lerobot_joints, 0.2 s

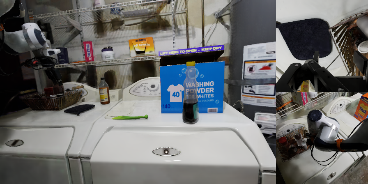R joints 40 24 12 -99 -22 134 59, 476 530 175, 29 5 -96, -11 99 2, 60. Camera 185 -467 250, 69 71 -17, 71 -70 -7
{"j1.pos": 39.8, "j2.pos": 23.7, "j3.pos": 12.5, "j4.pos": -99.4, "j5.pos": -22.3, "j6.pos": 133.6, "j7.pos": 59.3, "grip.pos": 73}

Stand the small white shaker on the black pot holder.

{"j1.pos": 46.5, "j2.pos": 36.5, "j3.pos": 12.0, "j4.pos": -80.6, "j5.pos": -23.6, "j6.pos": 124.4, "j7.pos": 64.1, "grip.pos": 73}
